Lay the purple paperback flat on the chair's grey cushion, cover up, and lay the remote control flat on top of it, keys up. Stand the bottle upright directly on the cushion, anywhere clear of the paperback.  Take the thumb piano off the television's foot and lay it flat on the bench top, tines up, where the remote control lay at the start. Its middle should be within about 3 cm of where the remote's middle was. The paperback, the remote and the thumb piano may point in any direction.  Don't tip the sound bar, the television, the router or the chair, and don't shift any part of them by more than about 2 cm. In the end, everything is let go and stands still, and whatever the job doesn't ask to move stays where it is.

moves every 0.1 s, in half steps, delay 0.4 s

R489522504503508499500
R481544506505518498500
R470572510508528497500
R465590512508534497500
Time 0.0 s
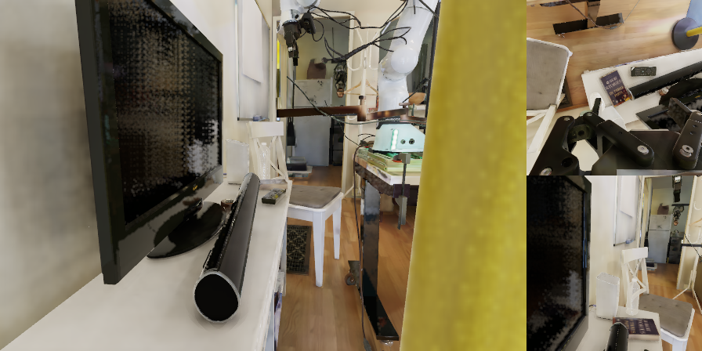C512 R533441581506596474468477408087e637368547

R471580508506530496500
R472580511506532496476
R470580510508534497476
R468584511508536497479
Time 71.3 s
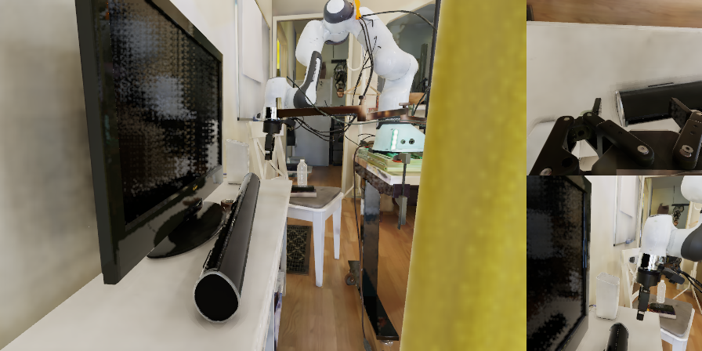C512 R502546540489599489489488401087e578398578

R444500438508498502500
R441504435508500502500e459520448
R436504426507500504500e457524443
R444506438508500502500
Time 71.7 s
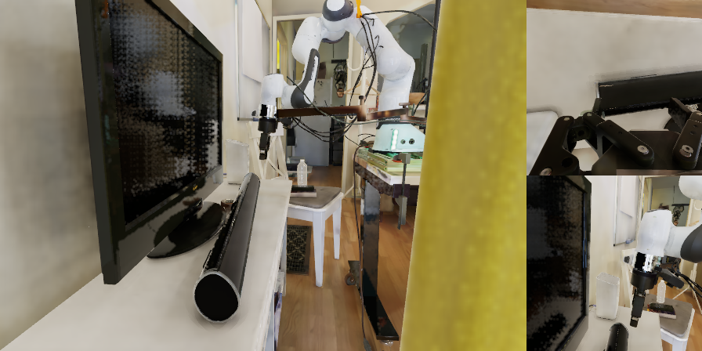C512 R496544530487599490490489401087e574398572

R444506434506500501500
R440506432506500501500
R435508425505500503500
R444510441
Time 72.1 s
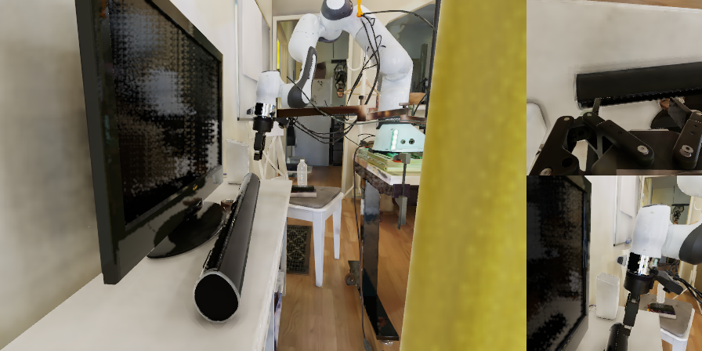C512 R491544520486599491490490401087e570399566

R442512437506500501500
R436514435506502501500
R433516433506502501500
R432518435
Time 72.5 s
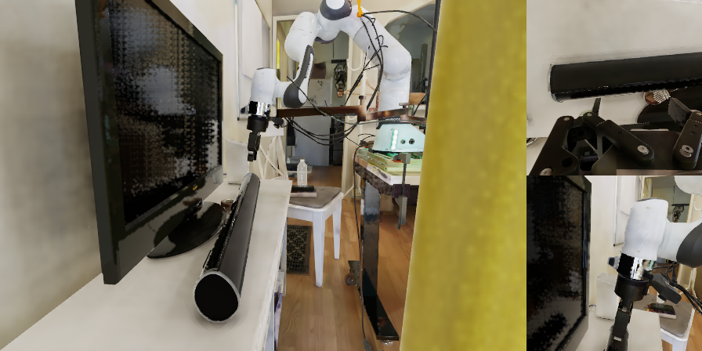C512 R485543509484598492491491401087e567402561

R435520443
R441520453
R447520462
R459518475
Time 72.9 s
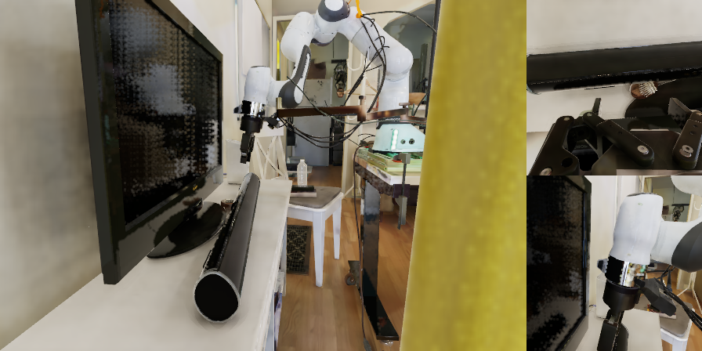C512 R479543500484598493491491401087e563406556

R463516479
R468514484
R468514484
R469514482
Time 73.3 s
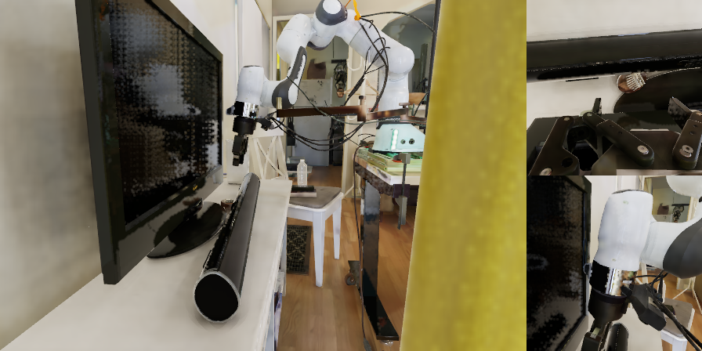C512 R474544494484598493491491401087e560410553

R470514480
R470514480
R474512485
R479512489e489516472
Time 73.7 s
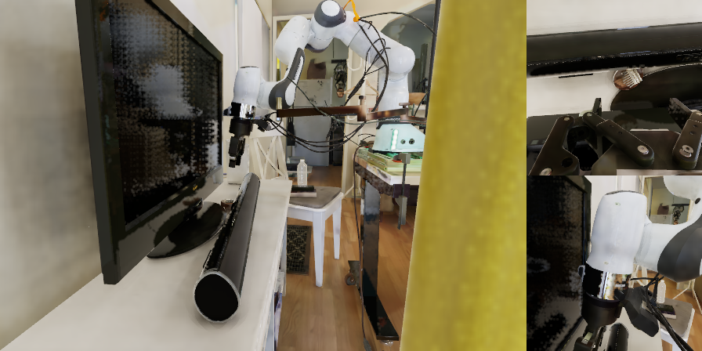C512 R471545492484598493490491401087e558412552

R481510493e491512473
R484510496
R484508496504496500500
R484506496504496500500
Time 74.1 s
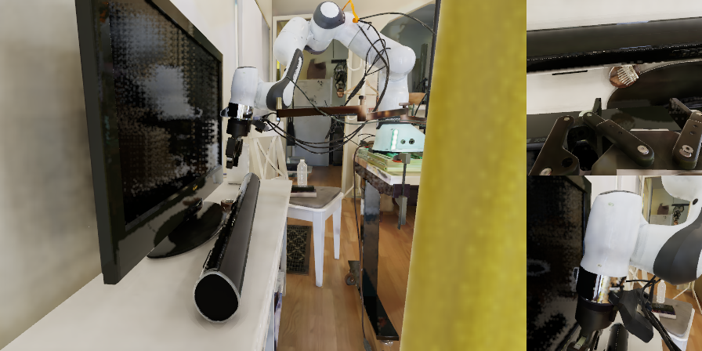C512 R470546490484598493490491401087e557414550

R486506497
R490506497
R496504498
hold
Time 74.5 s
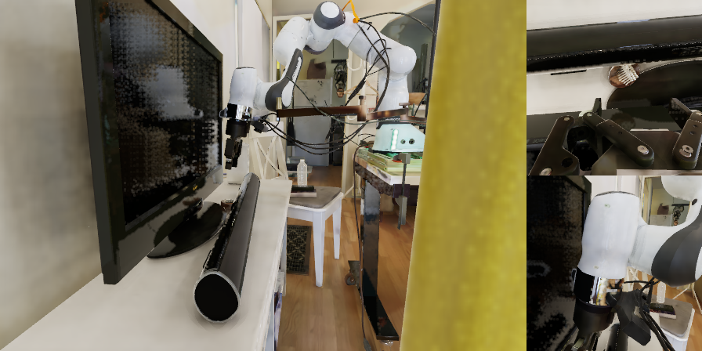C512 R469546490484598494490492401087e557414549

hold
hold
hold
hold
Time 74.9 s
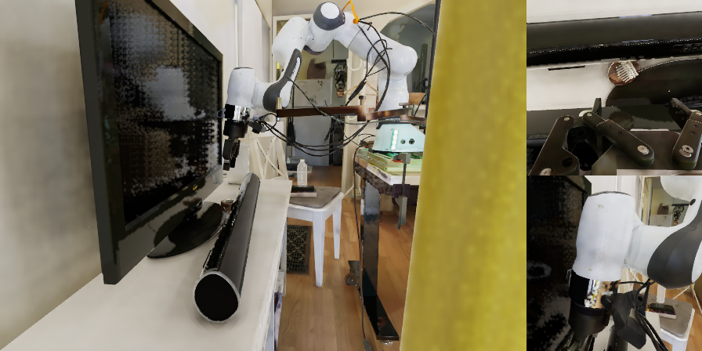C512 R467547490484599495491493401087e556415547

hold
R498512499
R497526496
R494546495501500503500
R488560492
R484576487
R480584486499500506500
R478590487498500508500
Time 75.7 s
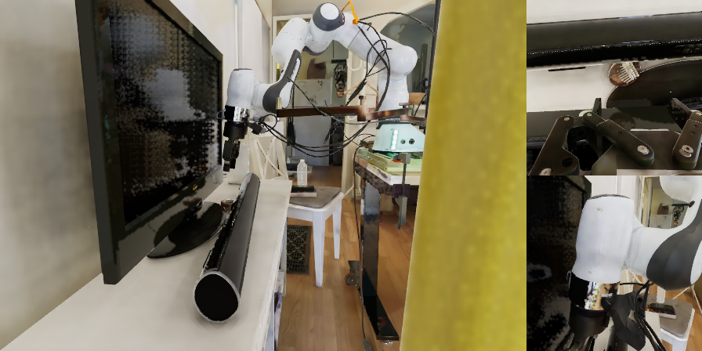C512 R468549490485599495490494401087e555417547

R479586489498502508500
R480564490498502508500
R480554490498502508500
R479544492498502508500
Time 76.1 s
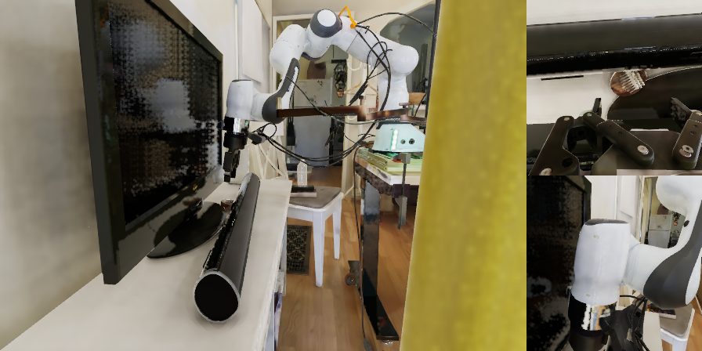C512 R468560490486599496491495401087e553424544

R481540493498502508500
R484530492498502508500
R487528491496502507500
R487524491496502507500
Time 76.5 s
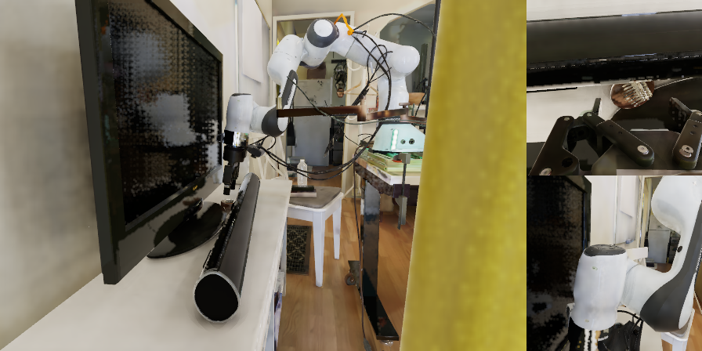C512 R467569490486599496491495401087e551431543

R488524492499500506500
R490522493499500506500
R490522493499500506500
R490522493499500506500
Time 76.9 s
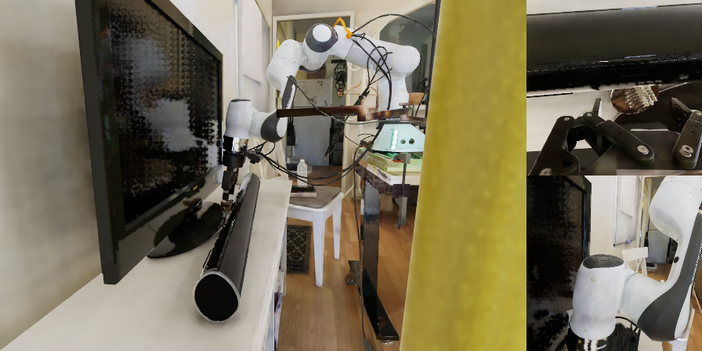C512 R466573490485599496491494401087e550435542

R490522493499500506500
R490516493499500506500
R490512493499500506500
R492506494498500508500
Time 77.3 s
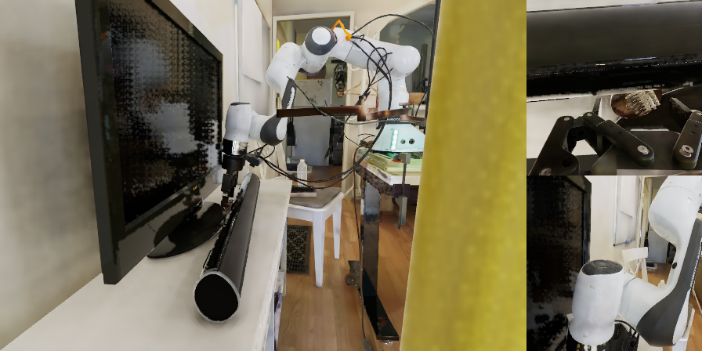C512 R466576490485599496490495401087e550437541

R492504494499500506500
R494504495499500506500
R494504495497500505500
R496504496
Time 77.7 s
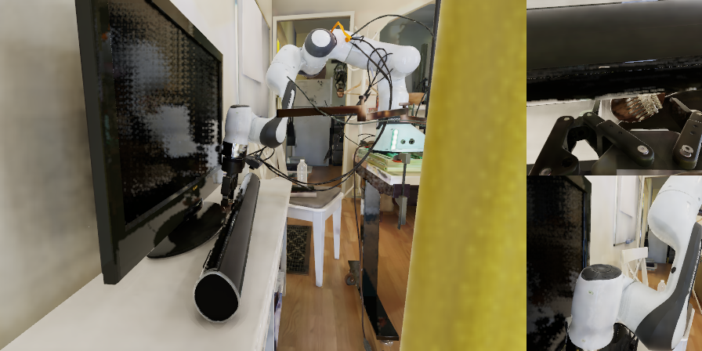C512 R465577489485599496490495401087e549439541

R497504496e500500491
Re500498491
hold
hold
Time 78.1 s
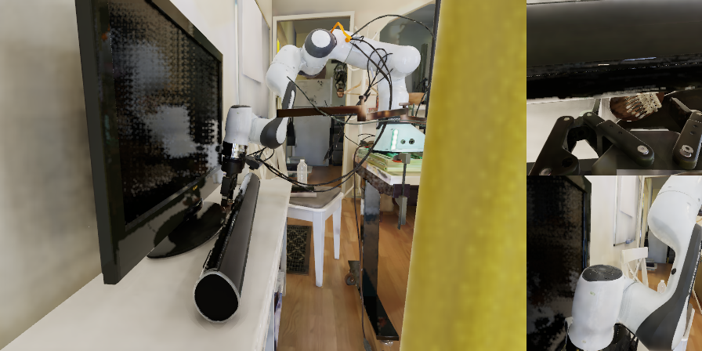C512 R465578489483598496491494401087e549439541

R501496498
hold
hold
R503498504
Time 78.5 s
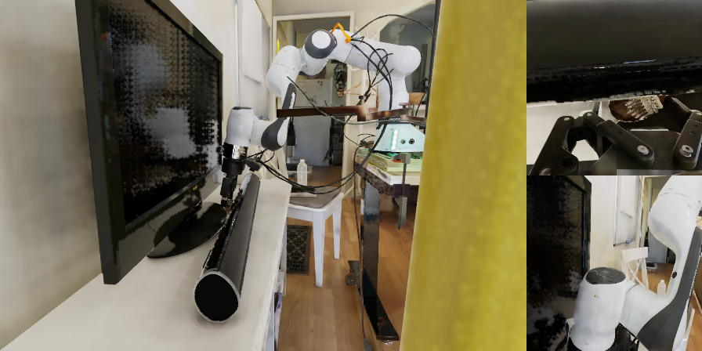C512 R464578489482598495491494401087e549440540

R503498504
R502496501
R502496501
R502496501502498501460
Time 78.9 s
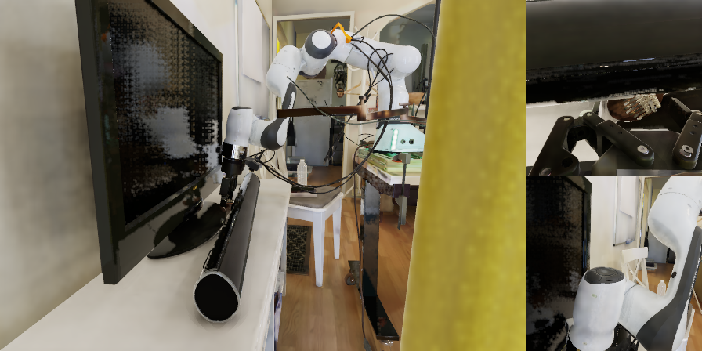C512 R464578489482598495490493401087e549440540

R502496501502500501460
R502498501500500500460
R504498500500500500460
R504500502500500500460
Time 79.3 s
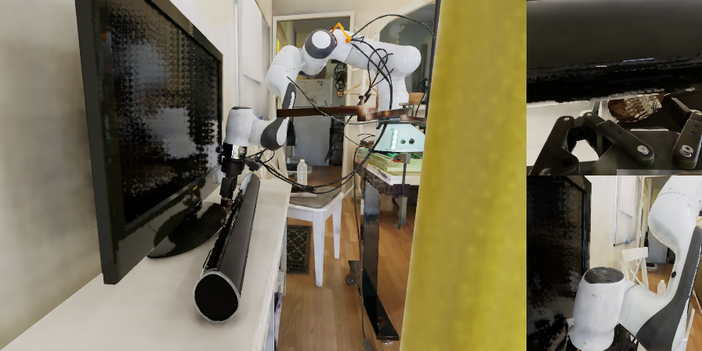C512 R464578489482598495491493401084e549440540

R504500502500500500460
R504500500500500500460
R504500500
R504500500
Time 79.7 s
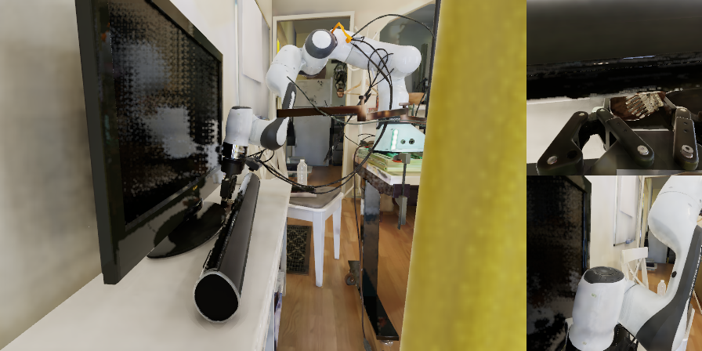C512 R464578489482598495491494401065e549439539

hold
hold
hold
hold
hold
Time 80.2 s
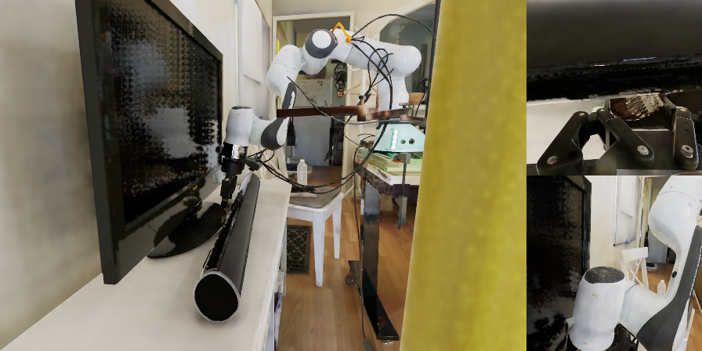C512 R464578489482598495491494401065e549439539

hold
R499492502
R499484502
R497470501
R499460502501502503490
R500442500500502504490
R502428501501500507490
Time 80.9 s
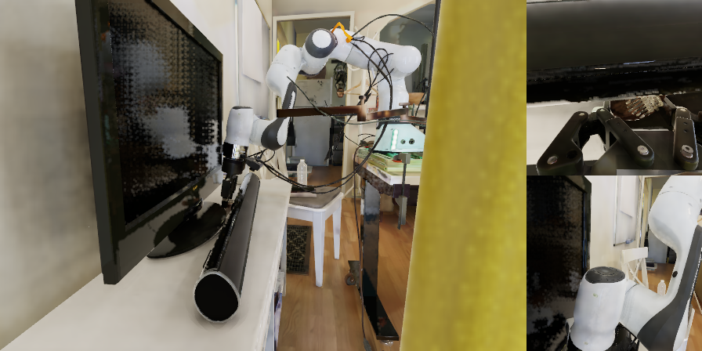C512 R465578489482598495491494401065e549438539

R503412504502500510490
R505400507502500510490
R511388510503500508490
R517380511504500506490
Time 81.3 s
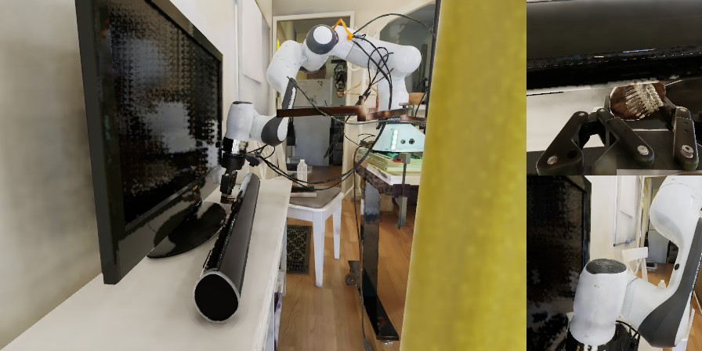C512 R464571488480598495490493401065e550433539

R528372516
R538366521
R558370531503498495490
R573374541503500490490
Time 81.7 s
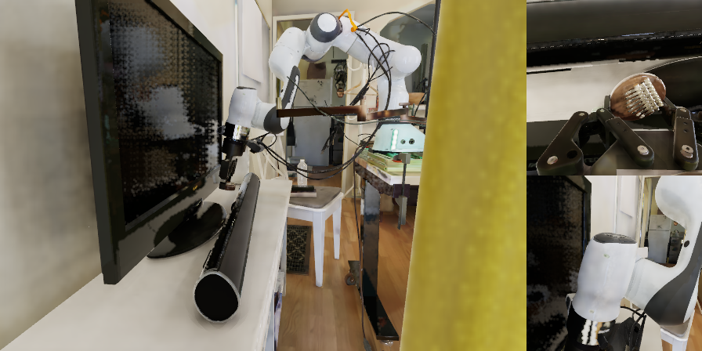C512 R463557488475597496490493401065e554421540

R588398548504498487490e576390531
R594420549504498487490e577402525
R589440545504496488490
R592462544504496488490
